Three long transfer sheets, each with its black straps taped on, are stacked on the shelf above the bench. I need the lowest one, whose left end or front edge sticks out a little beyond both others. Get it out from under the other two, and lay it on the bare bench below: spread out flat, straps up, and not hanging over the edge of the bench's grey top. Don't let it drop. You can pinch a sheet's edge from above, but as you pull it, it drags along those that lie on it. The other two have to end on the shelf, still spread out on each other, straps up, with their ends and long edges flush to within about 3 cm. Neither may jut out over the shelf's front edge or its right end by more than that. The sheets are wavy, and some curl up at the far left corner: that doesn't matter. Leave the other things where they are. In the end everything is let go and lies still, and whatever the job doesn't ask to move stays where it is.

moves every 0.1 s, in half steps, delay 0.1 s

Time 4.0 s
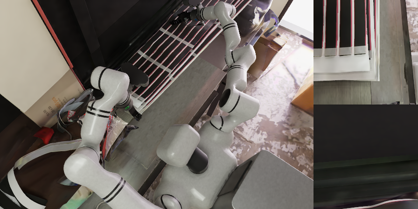C565 R523734485442564550566500575062e581694392 L478711337509599514579502438034e456649280

R499506501 L504526521497504500500
R497506500 L506522517
R497504500 L504518513497502500500
R499504499 L501514510
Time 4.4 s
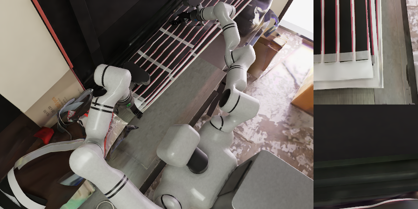C565 R523734486442564550566500575062e581694392 L479716341509599513577501437034e458652283

R499504499 L503512508499502501500
R499504499 L503512508
R500504500 L503512508497502500500
R500506500 L501512510
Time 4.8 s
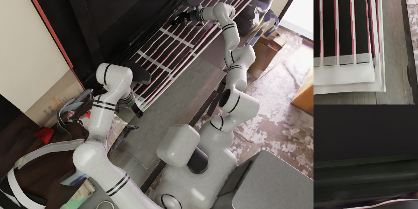C565 R523734486442564550566500575062e581694392 L479718342509599512577500436034e459653285

R500506500 L503508506
R501504499 L501504501
hold
hold
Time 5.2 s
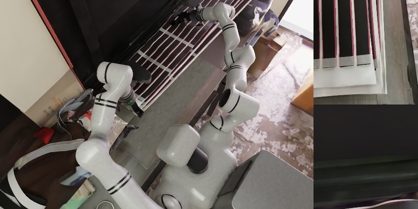C565 R523735486442564551566500575062e580694392 L479719343510599511576500435034e460653287

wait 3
R500504500 L521506521506502497500
L544514541510500493500
L556516548511500489500
L540510531507502493500
L538512533507502493500
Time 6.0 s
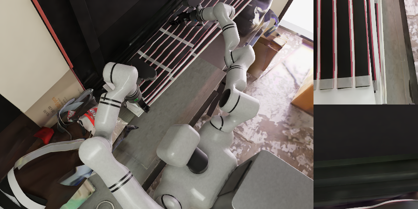C565 R523735486442564551566500575062e580694392 L487722351514598517576500435034e462656289

R500504500 L548514543510500490500
L556518548511500489500
L538512530507500493500
L538514530507500493500
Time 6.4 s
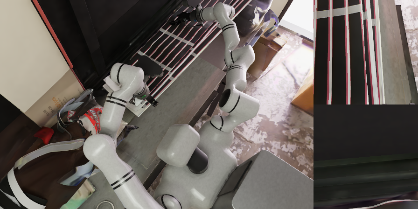C565 R523735486442564551566500575062e580694392 L495724359519595523576500435034e464659291

L545516543511500492500
R501502499 L554522545511500489500
R501504499 L551524543510500490500
L544524538509500492500
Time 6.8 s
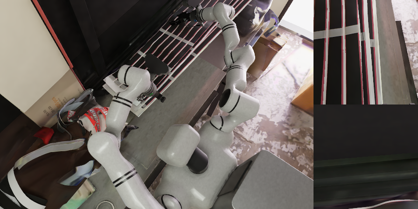C565 R523735486442564551566500575062e580694392 L504728367525592530576501435034e465663294

L532520527504500493500
L521522518
R501502499 L517522517
R500504500 L513518513501500499500
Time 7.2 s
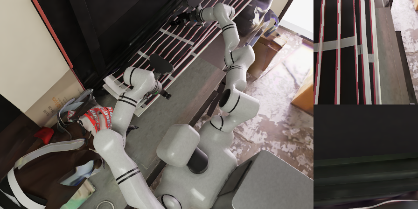C565 R523735486442564551566500575062e580695392 L510732373528590533576500435034e468666296

L508516509e504518504
L506516506
L507518504
L504512504
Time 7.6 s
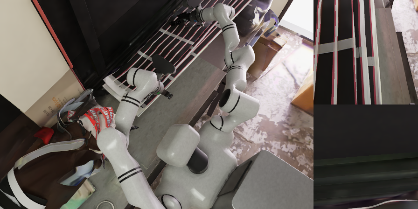C565 R523736486442564551566500576062e580695392 L512735375528590534576500435034e470669297

L501510501
R500504500 L501512501
R500504500 L500516503
R500504500 L501514501
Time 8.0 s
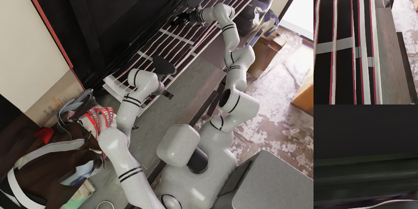C565 R523736486442564551566500576062e580695392 L512737375528590534576500435034e471670298

R500504500 L500508500
R500504500
R500504500
R500504500
R500504500
R500504500
R500504500
R500504500
R500504500
R500504500
R500504500
R500504500
R500504500
R500506500 L499488501
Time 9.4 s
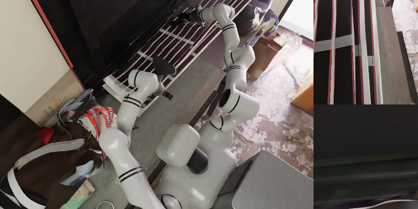C565 R523736486442564551566500576062e580695392 L512739376529590534576500435034e471671298

R500506500 L499474501
R501506499 L494476506
R501508499 L491488511
R501508499 L493504507
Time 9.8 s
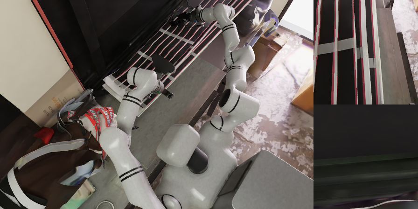C565 R522736486442563551566500576062e580695392 L511736376529590533576500435034e471670298

R501510499 L499514504
R501510499 L500514503
R501510499 L499512501
R503508497 L504508496
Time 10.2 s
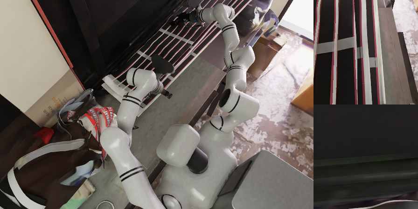C565 R522736486442563551566500576062e580695392 L511738377529590534576500435033e472670298

R503508497 L509506489
R503510497 L518502482
R503510497 L524498479501496501500
R503508497 L526498477
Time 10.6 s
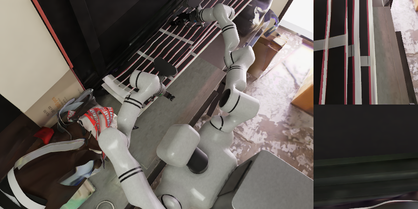C565 R522736486442563551566500576062e580695392 L515739373528590534578499437033e470671297

R503508497 L526496477501498501500
R503508497 L506474477496498504500
R503508497 L487454476493500507500
R503510497 L468458467490500510500
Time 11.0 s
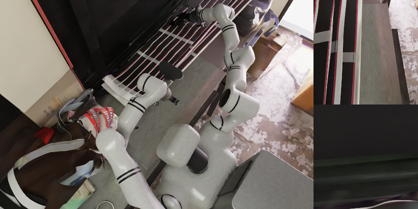C565 R522736486442563551566500576062e580695392 L517737368526591532579499438033e469669297

R503510497 L455476455484500513500
R503508497 L446486452484500513500
R503508497 L446488452487500513500
R503508497 L448492453489500511500
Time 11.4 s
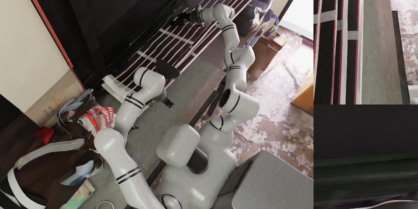C565 R522736486442563551566500576062e580695392 L509732359518596522579500438033e468663296

R503508497 L465494470491500506500
R503508497 L470496476493500504500
R503510497 L472498474494498506500
R503510497 L470498476494500506500
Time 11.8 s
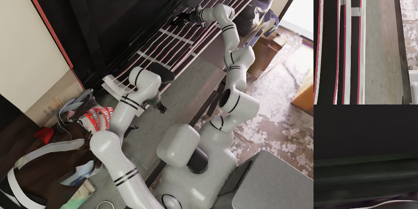C565 R522736486442563551566500576062e580695392 L501732353513598516579500438033e466661294

R503508497 L476498482
R503508497 L482498484497498503500
R503508497 L486498486497498503500
R503508497 L489496489496500501500
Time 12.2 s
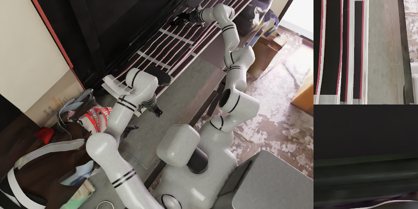C565 R522736486442563551566500576062e580695392 L497732349510598514579500439033e464661292

R503508497 L487498490
R503508497 L487498490497500503500
R503510497 L487498490
R503510497 L492498491
